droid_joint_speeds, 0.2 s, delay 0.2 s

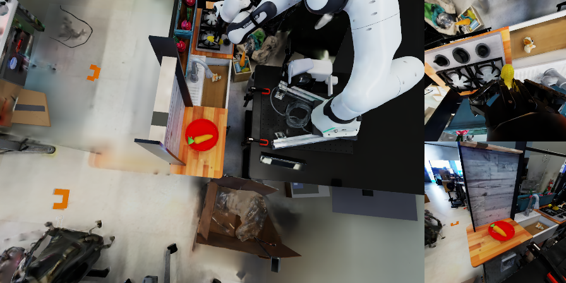R joints -54 58 17 -95 -23 165 -15, 575 -416 98, 27 -5 -96, 19 98 0, 23. Camera 507 392 1144, 1 -21 -98, -99 -13 2

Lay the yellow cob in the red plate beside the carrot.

[0.50, -0.26, -0.31, -0.70, -0.12, 0.51, 0.12, 1.00]
